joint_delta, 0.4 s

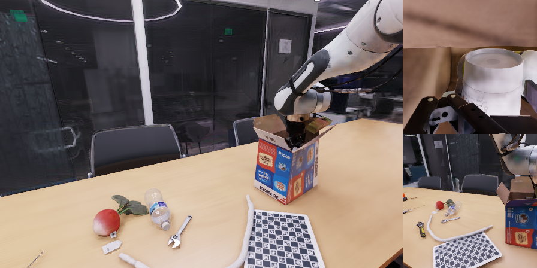R joints -13 32 -8 -99 2 136 -36, 645 -245 144, 5 -8 -100, -25 96 -9, 77. Camera 69 437 500, 88 -38 -30, -40 -92 -2

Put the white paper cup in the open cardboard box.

R502463499510495455503501
